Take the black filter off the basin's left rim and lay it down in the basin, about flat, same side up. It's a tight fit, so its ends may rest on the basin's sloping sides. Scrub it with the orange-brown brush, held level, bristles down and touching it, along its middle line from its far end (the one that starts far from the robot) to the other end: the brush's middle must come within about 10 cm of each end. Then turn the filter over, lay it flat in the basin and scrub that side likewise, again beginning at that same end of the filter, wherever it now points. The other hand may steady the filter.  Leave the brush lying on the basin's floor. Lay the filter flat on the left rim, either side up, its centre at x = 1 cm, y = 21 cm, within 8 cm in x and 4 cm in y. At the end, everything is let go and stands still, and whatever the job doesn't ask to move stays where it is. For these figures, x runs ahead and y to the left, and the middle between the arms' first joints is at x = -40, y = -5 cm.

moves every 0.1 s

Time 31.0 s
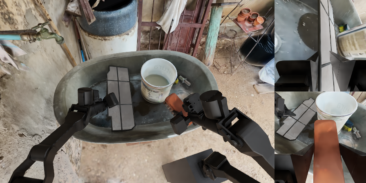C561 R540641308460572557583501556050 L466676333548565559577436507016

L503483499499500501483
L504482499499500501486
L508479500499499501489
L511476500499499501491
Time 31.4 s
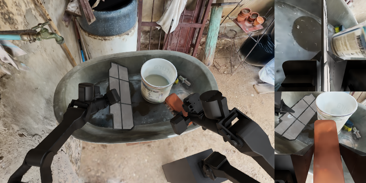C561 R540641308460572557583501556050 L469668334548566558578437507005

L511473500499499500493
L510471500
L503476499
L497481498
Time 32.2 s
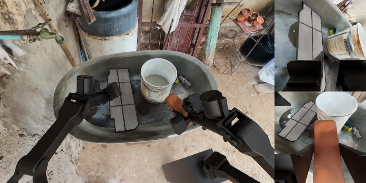C561 R540641308460572557583501556050 L470657333546567558578438509000

hold
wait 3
L498503500500500500514
L496505499500499500509
L494510499500499500525
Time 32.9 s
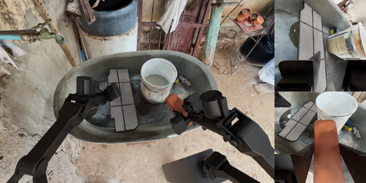C561 R540641308460572557583501556050 L470658333546567558578438509015

L493512498499499500513
L491514498499499500527
L491515498499499500515
L489520498499498500520
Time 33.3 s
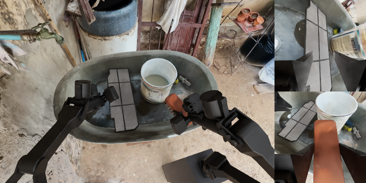C561 R540641308460572557583501556050 L466664332545567559578438511048

L487524497499498500509
L486525496499498500507
L487522497499498500500
L493512498
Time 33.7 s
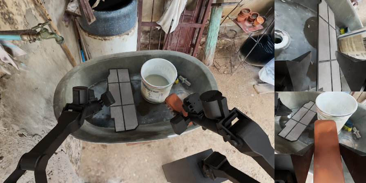C561 R540641308460572557583501556050 L461672331544568559577438514056

L498504499
hold
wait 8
L503505501
L508509502
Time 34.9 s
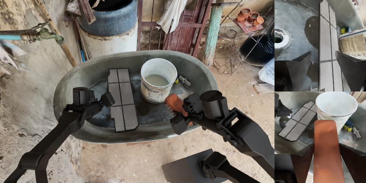C561 R540641308460572557583501556050 L462674331544568559577438514056

L512516503
L514520503
L511517502
L508511501
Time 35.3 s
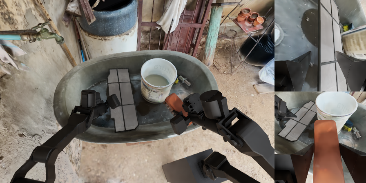C561 R540641308460572557583501556050 L466680331544568559578438513056

L504505501499500501483
L501504500499500501483
L500502500500500500478
L499504500499499500490
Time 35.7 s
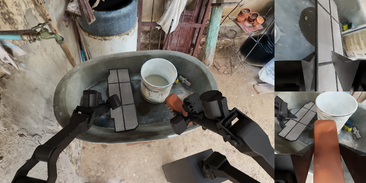C561 R540641308460572557583501556050 L468680332544568559577438513028

L500502500499500500478
L499504500499499500484
L499500500500499500477
L500496499499500501479
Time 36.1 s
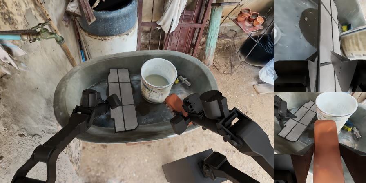C561 R540641308460572557583501556050 L467679332544567559577437514020

L501489500499500501479
L502484500499500501481
L504482500500500501483
L505481501500500501486
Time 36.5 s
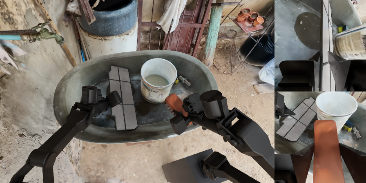C561 R540641308460572557583501556050 L469672332545567559577438513011

L509478501499499500489
L513475502499499500491
L512472502499499500494
L510471501
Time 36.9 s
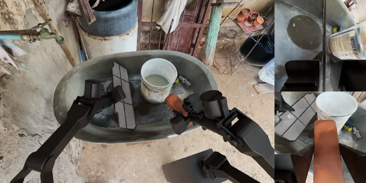C561 R540641308460572557583501556050 L474663333544569558578439514002

L502476500
L495480499
L495491499
L499496500
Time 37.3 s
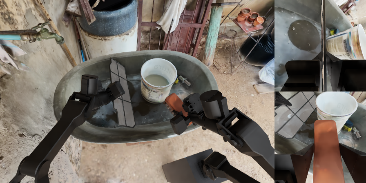C561 R540641308460572557583501556050 L473656333543569559578439515002

hold
hold
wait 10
L497498499500499506498
L493495499500498511498
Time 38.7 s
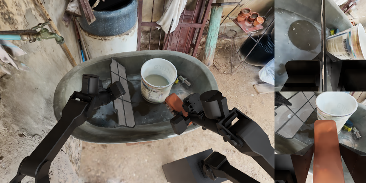C561 R540641308460572557583501556050 L473656333540571559580442515002

L489491498499497519498
L486488497499496524498
L485489497499496527498
L484494497498497527498
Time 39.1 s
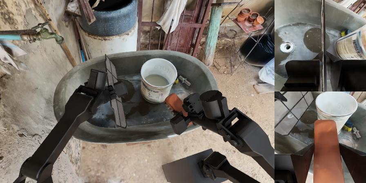C561 R540641308460572557583501556050 L467651332512580559594472519002

L484499497498498527498
L485502497498499528498
L489505498498500522514
L492506498499500516500
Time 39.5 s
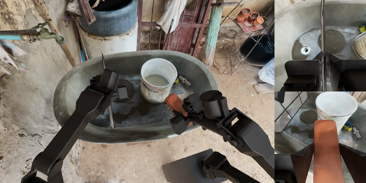C561 R540641308460572557583501556050 L462652331485581557598505519011

L496508500499500507510
L499509502498501503495
L507511506493503500512
L513513509489504499514
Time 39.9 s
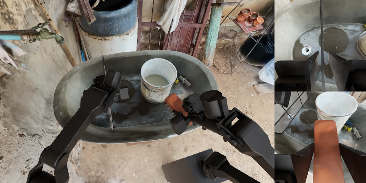C561 R540641308460572557583501556050 L463656333483583553598510516024

L522509508493504500510
L528507506497504501500
L530509504499507504509
L528513503499510507507
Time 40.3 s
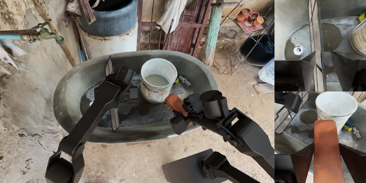C561 R540641308460572557583501556050 L474660334485586549599513507035

L526517501499515511509
L525518500499519513506
L522521498500519512511
L521525495501518510508
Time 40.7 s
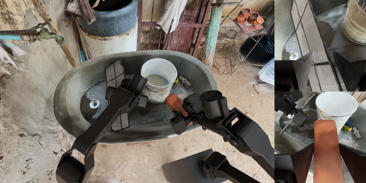C561 R540641308460572557583501556050 L483668334485584553594528482048

L518526495503512504513
L517525495505507500509
L513511496506501496509
L509499496505499495500
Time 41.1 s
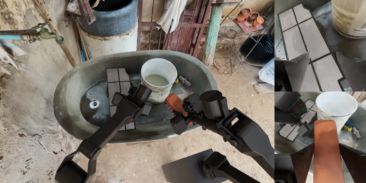C561 R540641308460572557583501556050 L489675332490580559593529476061

L497479497503497493500
L486468497501496492500
R490500504 L468472495501493485496
R480501507500501501490 L455481493501490479500
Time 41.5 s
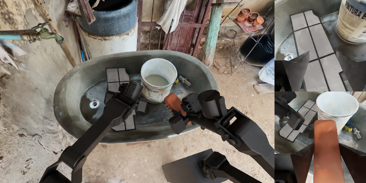C561 R537641309460572557583501556050 L481665330498580560598514484058

R463502513499501502490 L447488492502489476495
R452503517 L447487491503488475500
R445504520499500502490 L446485491505488476500
R445503520 L446485491505488476500
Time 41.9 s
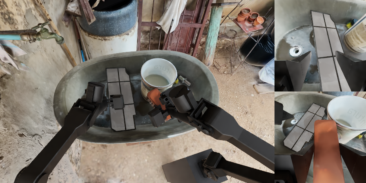C561 R521643315459572557583503556050 L463660328512576564599484500056

R445503520499501502490 L445485492507488477500
R445503520499501503490 L446485492508489477500
R445504520499501503490 L451487492508490480500
R444504520 L456488492507491484500
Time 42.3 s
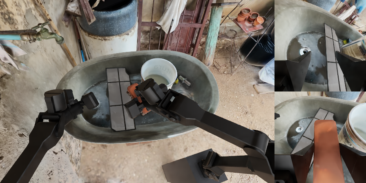C561 R496645324458571556583506555050 L439653325523562575586451514056

R449505525500503502490 L474493495504495491500
R454506530500505503490 L489498498501498496500
R464510540500509503490
R470511547499512503490
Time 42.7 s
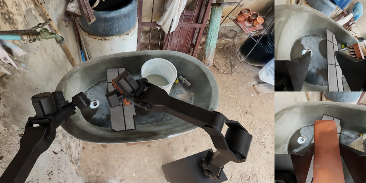C561 R479649338461570559588509547050 L435651324524559577583446516056

R473512551500514503490
R473511551500514503490
R477514549501513502490
R481515548500512502490
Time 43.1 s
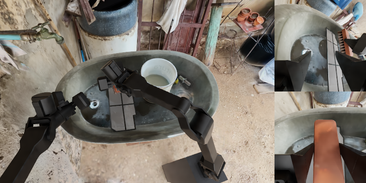C561 R470654356469569565594512532050 L435651324524559577583446516056

R492521545500511502490
R500525541500509502490
R504523532500507501490
R503517524501505500490
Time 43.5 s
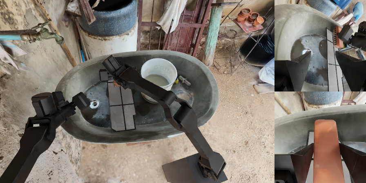C561 R470665373478569569597513518050 L434652324524559577583446516056

R502508511
R500502503
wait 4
R500501500500499499490
R500503500500497497490
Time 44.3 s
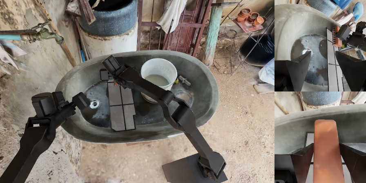C561 R470666375479568570598513518050 L434652324524559577583446516056

R500504499501496496490
R500505498501496495490
R500505498501497496490
R500503499501498498490
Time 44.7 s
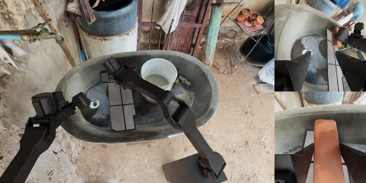C561 R470668374479569570597507522050 L434652324524559577583446516056

R500504499500498498490
R500504499
R500505500
R500507500
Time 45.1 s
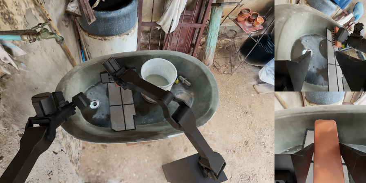C561 R470668374478568570597507524050 L434652324524559577583446516056

R500500500
R500500500500500500490
hold
hold
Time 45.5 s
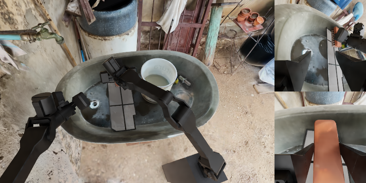C561 R470668374478568570597507524050 L434652324524559577583446516056

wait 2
R500502500
R500503499
R501505493500499498490
R502506488
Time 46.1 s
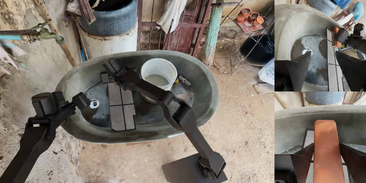C561 R470668373479568570597506524050 L434652324524559577583446516056

R502506484499498498490
R500505487499497499490
R500505487
R501505486500498500490
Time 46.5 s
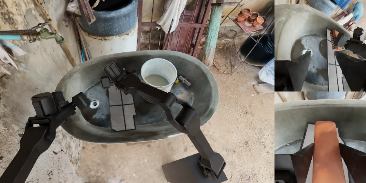C561 R471670368478568569596505526050 L434652324524559577583446516056

R501506484500497500490
R501507485
R501508485500498499490
R501507484500497499490
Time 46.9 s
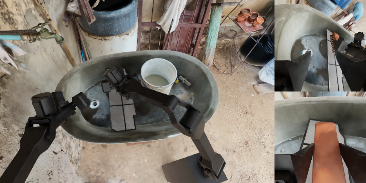C561 R472671363476567570596505528050 L434652324524559577583446516056

R501508483499497499490
R502509482499497499490
R502509482499497499490
R503510482499497499490
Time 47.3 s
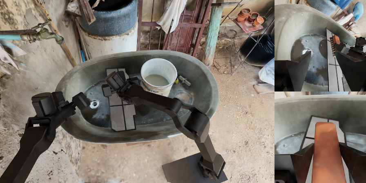C561 R472671359474566571595506530050 L434652324524559577583446516056

R502507482499497499490
R503508481499497499490
R503508482499497499490
R504509482498497498490
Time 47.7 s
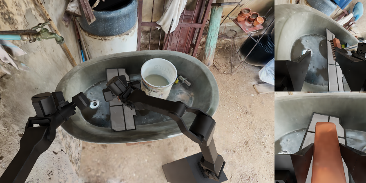C561 R474671352471565570594506533050 L434652324524559577583446516056

R502507487498497498490
R502507487498497498490
R502507484499497499490
R503508482499496499490
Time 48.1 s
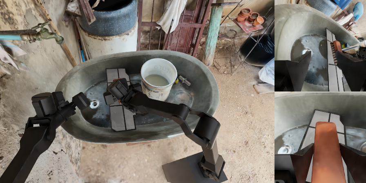C561 R475671348470565570593506535050 L434652324524559577583446516056

R504508481499496498490
R504507482499496498490
R503507481499496498490
R504506482499497499490
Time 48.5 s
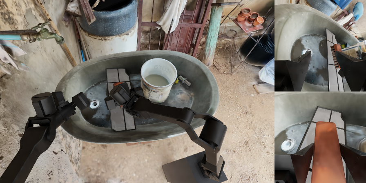C561 R476671342467565569592505539050 L434652324524559577583446516056

R502507487498497499490
R502510487498497498490
R503509485498497498490
R504509481498496498490
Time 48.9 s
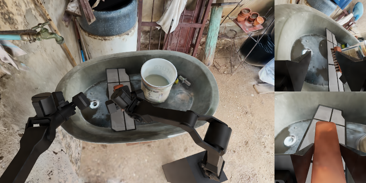C561 R477671338465565568591506541050 L434652324524559577583446516056

R504510481498496498490
R504512481498496498490
R504513481498496498490
R504512480498496497490
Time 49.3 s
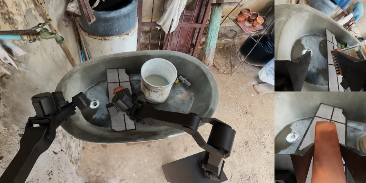C561 R478671335464565567590506543050 L434652324524559577583446516056

R505516472496494496490
R505512477497496496490
R506518463494493495490
R504514469496494496490
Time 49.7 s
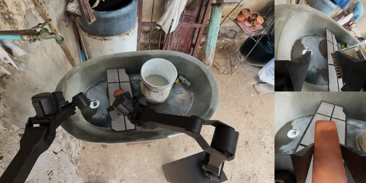C561 R478672331464565567590504544050 L434652324524559577583446516056

R503517465493493496490
R503511469495495496490
R500500500500500500490
R500500500500500500490
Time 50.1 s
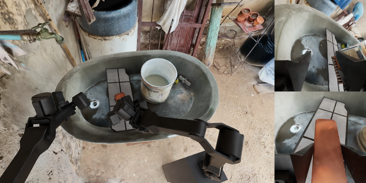C561 R479673327463567565589504546050 L434652324524559577583446516056

R500505496
R501502495
R501502496
R500503497
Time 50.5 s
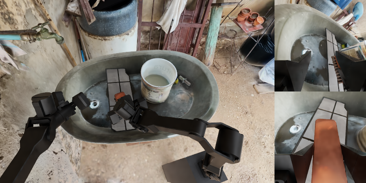C561 R480673326463567565589504546051 L434652324524559577583446516056

R501503498
R501503498
R500504498
R500503499
R501502495498500499490
R502502492
R501501489496500499490
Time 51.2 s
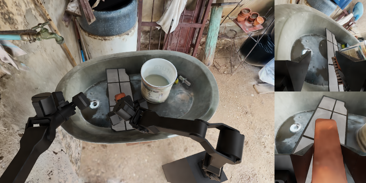C561 R480673325464568564589505545050 L434652324524559577583446516056

R502504488496501499490
R501504487496501500490
R501505488496500499490
R501504489496500499490
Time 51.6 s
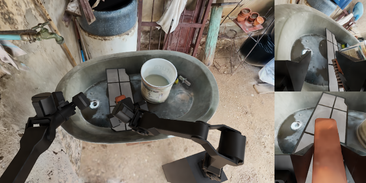C561 R481673322465570562590506543050 L434652324524559577583446516056

R501502484494499499490
R501501488496500499490
R500500491497500499490
R501503492
